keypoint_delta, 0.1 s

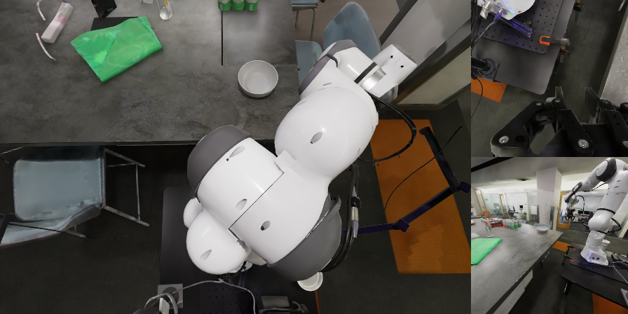R 249 727 297, -37 90 -24, -34 10 93, 36. Camera 903, 0 95 31, 100 0 0

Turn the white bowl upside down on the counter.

R474508540523505498516506484
